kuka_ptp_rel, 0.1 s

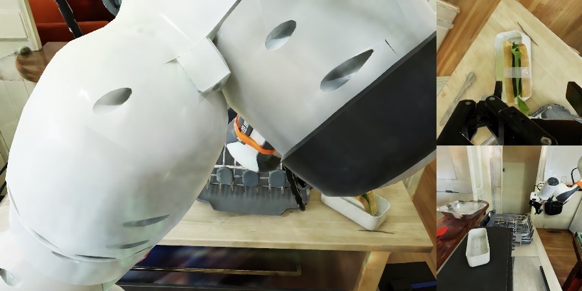R joints -100 33 84 -143 -100 132 -4, 503 -191 173, 34 -49 -81, -78 34 -53, 72. Camera -154 -254 713, 72 35 -60, 43 -90 -2

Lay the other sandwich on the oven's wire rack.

PTP_REL {A1 0.15, A2 0.18, A3 -0.42, A4 0.37, A5 -0.18, A6 0.15, A7 -0.45}
GRIP(71.6)
